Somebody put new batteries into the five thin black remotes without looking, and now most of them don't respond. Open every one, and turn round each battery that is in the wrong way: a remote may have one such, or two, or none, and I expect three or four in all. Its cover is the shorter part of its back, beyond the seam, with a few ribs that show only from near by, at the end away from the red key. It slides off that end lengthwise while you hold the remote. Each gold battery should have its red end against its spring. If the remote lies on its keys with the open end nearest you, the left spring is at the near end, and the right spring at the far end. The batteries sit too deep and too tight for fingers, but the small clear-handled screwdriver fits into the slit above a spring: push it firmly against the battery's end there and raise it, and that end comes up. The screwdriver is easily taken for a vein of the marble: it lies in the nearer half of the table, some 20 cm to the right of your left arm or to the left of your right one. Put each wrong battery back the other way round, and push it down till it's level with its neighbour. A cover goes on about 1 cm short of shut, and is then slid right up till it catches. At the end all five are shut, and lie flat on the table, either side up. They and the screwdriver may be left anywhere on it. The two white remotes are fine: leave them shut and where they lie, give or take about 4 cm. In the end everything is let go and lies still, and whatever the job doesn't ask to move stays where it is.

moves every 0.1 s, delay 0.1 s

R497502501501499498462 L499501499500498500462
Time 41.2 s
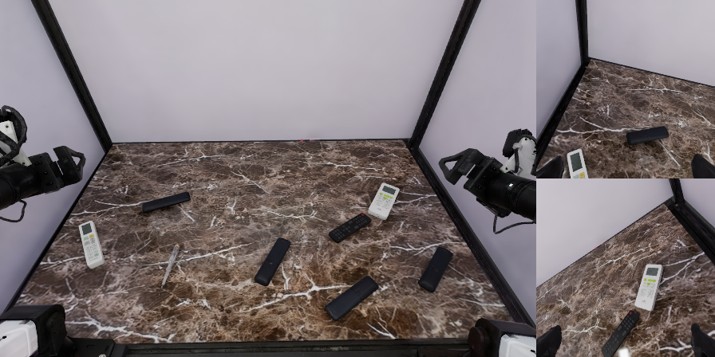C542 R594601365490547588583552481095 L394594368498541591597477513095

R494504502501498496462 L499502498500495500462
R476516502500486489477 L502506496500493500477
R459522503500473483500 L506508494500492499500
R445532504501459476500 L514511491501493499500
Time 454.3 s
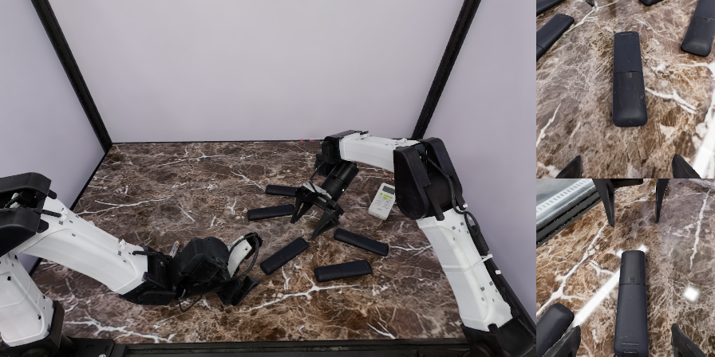C542 R518649367439555443437511577067 L488657344561563548559504419067

R511489518508502501500 L516453515509494483500
R507489514507501502500 L517452515509494482500
R501489507506500502500 L517454514508494483500
R499492500503499501500 L516461512507495484500
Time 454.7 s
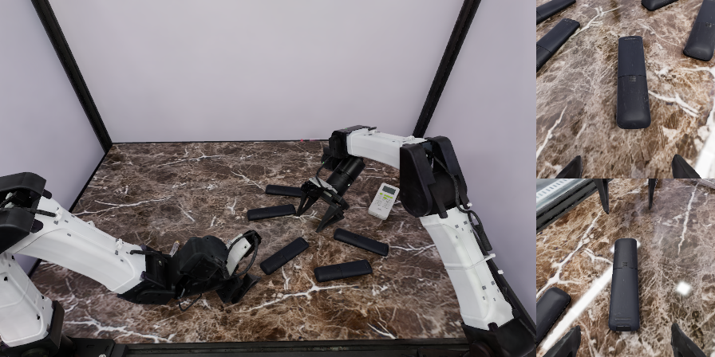C542 R522648372438558447439506579067 L489652345562559552562504421067

R498493498 L514471509505497487500
R498494498 L513479506503498490500
R499497498 L511485504502500493500
L508489502501500495500
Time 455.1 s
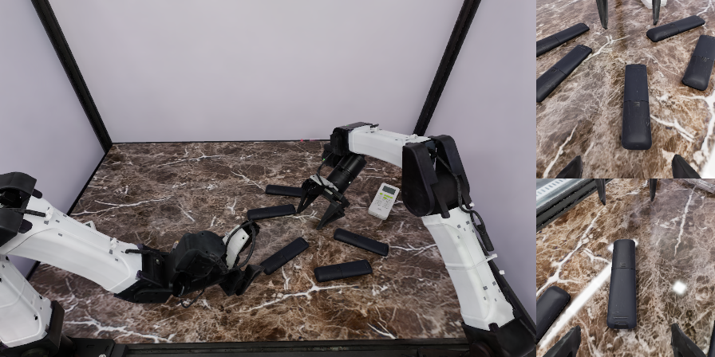C542 R522646372438558448439504579067 L491647347565551556564501423067

R500501498 L505494501
R500502498 L502499499
R500502498
R500502498 L500502499
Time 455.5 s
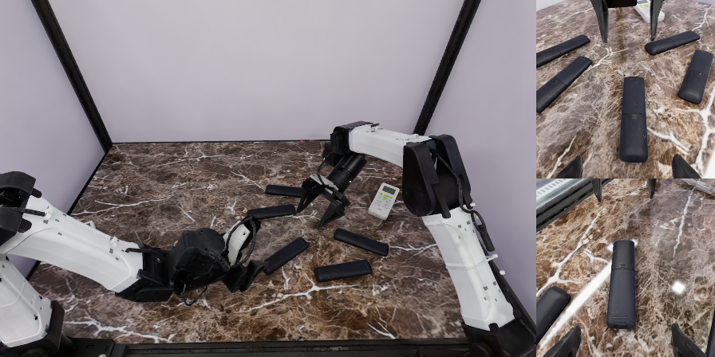C542 R522646372437558448439504579067 L492645348567549556564500424067

R500502498 L500502499
R500502499 L500503499
L500503499
L499503499
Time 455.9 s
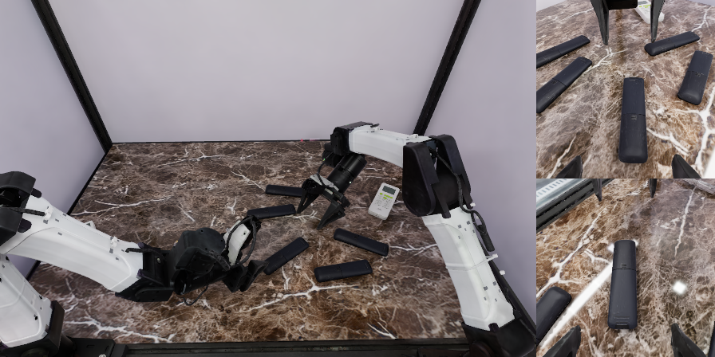C542 R522646372438558448439505579067 L493644348567549556564500424067

L499503499
L499503499
L499503499
L499503499
L499503499
L499502500
L499501500
L500500500500500500500
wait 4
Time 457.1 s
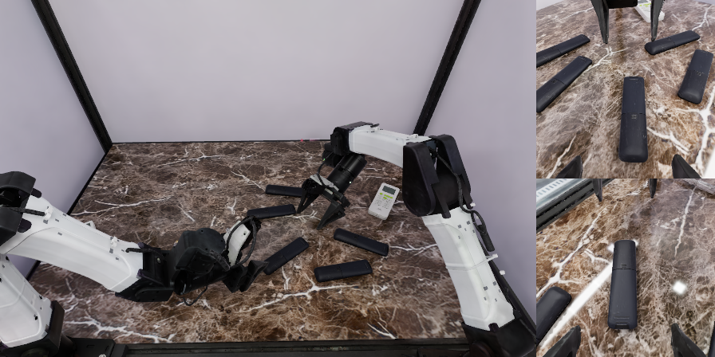C542 R522646372438558448439505579067 L493645348567549556564500424067

hold
hold
hold
hold
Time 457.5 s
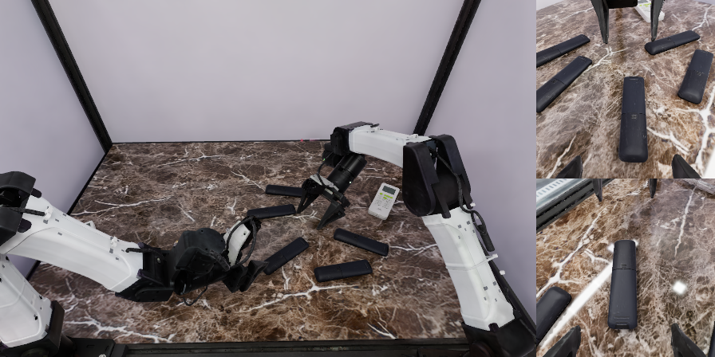C542 R522646372438558448439505579067 L493645348567549556564500424067

hold
hold
hold
hold
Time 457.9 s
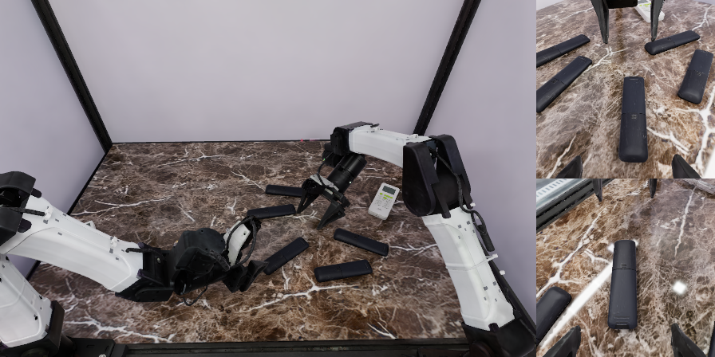C542 R522646372438558448439505579067 L493645348567549556564500424067

done
